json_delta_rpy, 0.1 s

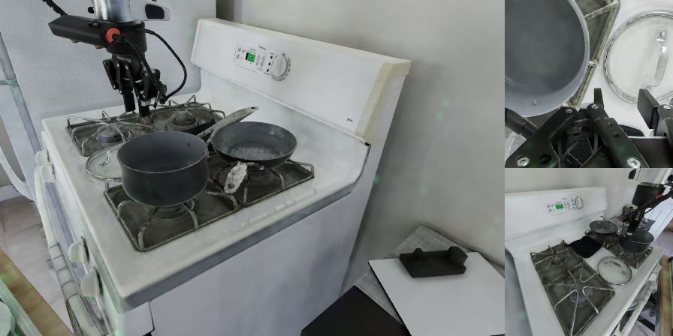R 401 88 195, 2 1 -100, -10 99 0, 40. Camera 65 -472 437, 68 51 -52, 62 -78 5

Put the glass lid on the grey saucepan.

{"arm": {"position": {"x": -0.4, "y": 14.2, "z": -0.9}, "rotation": {"roll": 0.0, "pitch": 0.0, "yaw": -0.8}}}
